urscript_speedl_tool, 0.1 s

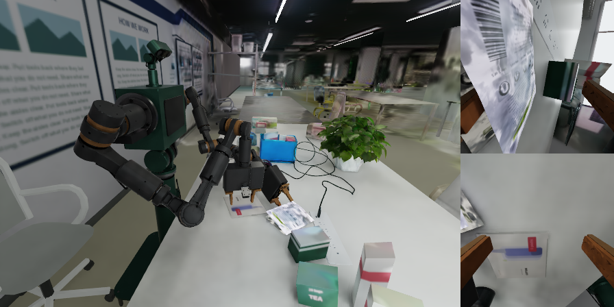R 43 450 725, -3 100 8, -98 -1 -21, 72. L 227 505 787, 43 49 -75, 24 -87 -43, 72. Camera 567, 0 34 94, 100 0 0

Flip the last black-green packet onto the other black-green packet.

speedl(in_tool([0.000, 0.000, 0.000, 0.00, 0.00, 0.00]), a=5) # right
rq_move(0) # right
speedl(in_tool([-0.008, -0.004, -0.048, 0.00, 0.00, 0.00]), a=5) # left
rq_move(1) # left
